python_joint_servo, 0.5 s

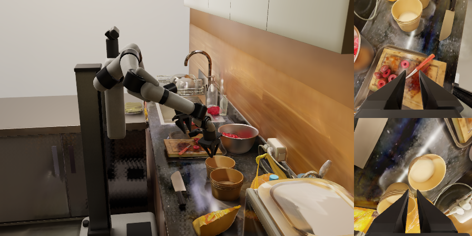R joints -41 78 -51 -91 -30 -34 -43, 417 -382 139, 18 13 -97, 74 63 22, 18. L joints -24 35 -58 -130 19 60 -11, 353 -79 133, 25 -57 -78, -95 -31 -7, 30. Camera 61 -1807 846, 13 93 -34, 99 -14 0
right.servo_j([-0.715, 1.368, -0.884, -1.592, -0.516, -0.591, -0.759])
right.gripper.move(0.018)
left.servo_j([-0.410, 0.603, -1.007, -2.261, 0.331, 1.053, -0.185])
left.gripper.move(0.030)

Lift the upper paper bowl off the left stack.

right.servo_j([-0.682, 1.280, -0.922, -1.509, -0.586, -0.579, -0.696])
right.gripper.move(0.019)
left.servo_j([-0.147, 0.174, -0.963, -1.723, 0.123, 0.555, -0.129])
left.gripper.move(0.029)
